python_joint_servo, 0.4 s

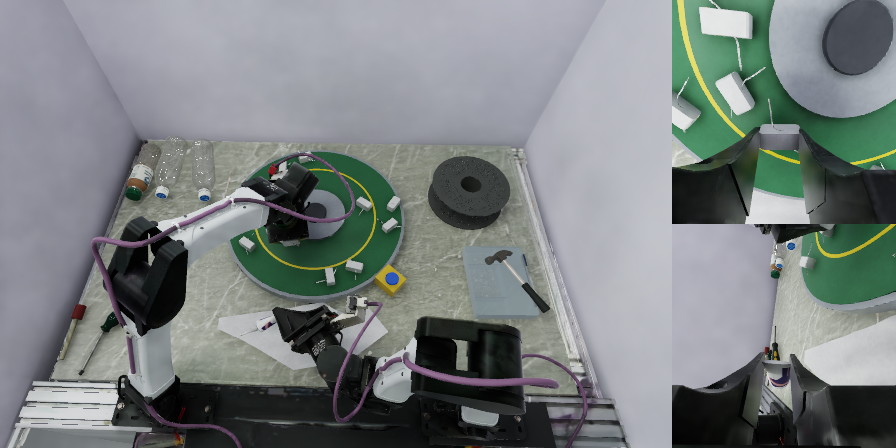R joints 80 102 25 69 48 75, 169 71 115, 85 53 -9, 12 -35 -93, 26. L joints -34 114 88 -44 -18 -42, 375 83 71, 44 6 -89, 18 -98 2, 38. Camera -104 -44 867, 54 2 -84, 3 -100 0
right.servo_j([1.404, 1.783, 0.438, 1.204, 0.838, 1.314])
right.gripper.move(0.026)
left.servo_j([-0.600, 1.993, 1.537, -0.766, -0.306, -0.735])
left.gripper.move(0.038)

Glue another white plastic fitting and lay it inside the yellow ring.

right.gripper.move(0.020)
left.servo_j([-0.603, 2.011, 1.477, -0.725, -0.333, -0.757])
left.gripper.move(0.000)
